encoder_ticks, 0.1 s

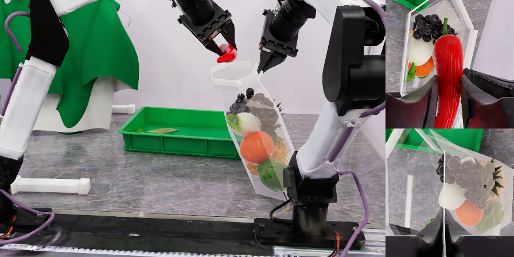R joints 11 56 72 -60 -10 19, 231 -217 281, 67 31 -67, 9 -94 -34, 1. L joints -68 117 137 -72 -29 -87, 228 -138 318, 64 -34 -69, 26 -75 61, 23. Camera -733 -149 489, 93 8 -35, 9 -100 0
2170,2684,2871,1367,1939,2260,1,1269,3376,3608,1232,1722,1052,23

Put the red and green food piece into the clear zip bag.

2170,2684,2871,1367,1939,2260,0,1263,3449,3665,1226,1662,988,0
